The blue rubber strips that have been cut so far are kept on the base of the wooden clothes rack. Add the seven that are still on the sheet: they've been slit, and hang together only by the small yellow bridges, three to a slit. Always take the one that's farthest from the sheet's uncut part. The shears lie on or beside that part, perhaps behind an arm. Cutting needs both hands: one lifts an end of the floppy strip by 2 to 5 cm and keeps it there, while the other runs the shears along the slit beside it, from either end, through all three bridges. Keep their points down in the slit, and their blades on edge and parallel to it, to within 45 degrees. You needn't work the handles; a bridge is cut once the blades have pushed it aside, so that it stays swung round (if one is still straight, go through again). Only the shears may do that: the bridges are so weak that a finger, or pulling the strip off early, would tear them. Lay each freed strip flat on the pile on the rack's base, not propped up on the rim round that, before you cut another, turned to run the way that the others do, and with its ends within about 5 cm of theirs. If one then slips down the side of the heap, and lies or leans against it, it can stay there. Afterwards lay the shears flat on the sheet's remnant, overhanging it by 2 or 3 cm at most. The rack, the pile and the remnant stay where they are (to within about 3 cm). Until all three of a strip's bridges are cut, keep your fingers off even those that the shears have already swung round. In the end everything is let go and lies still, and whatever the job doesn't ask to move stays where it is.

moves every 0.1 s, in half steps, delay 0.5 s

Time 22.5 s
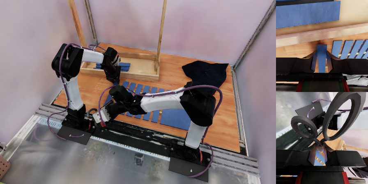C550 R451676359415553500458432560026 L463702438527591531595480475036

L515466516514502488490
L515466516513502490490
L514466515512502491490
L512466517512502491490
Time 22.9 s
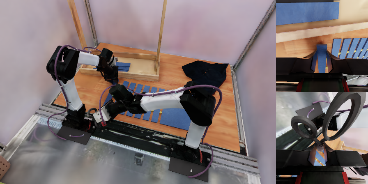C550 R451675360415552498457431559026 L462701438534587535593473476036

L512470514510502493490
L509478512509502494490
L504488508
L502496504
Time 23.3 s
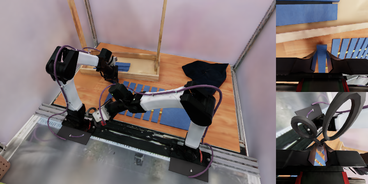C550 R450674360414552498457431558026 L462700438536586536592471475036

hold
hold
hold
R502500514
